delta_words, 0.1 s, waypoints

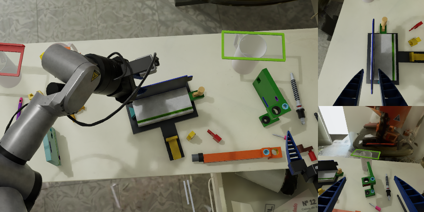R 360 887 194, -22 26 94, 97 1 23, 102. L -50 985 350, 49 85 18, 31 3 -95, 30. Camera 1125, 0 96 28, 100 0 0

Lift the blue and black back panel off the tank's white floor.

L right 21 down 15 away 3 tipnear 1 cw 2 tipleft 1 close 1
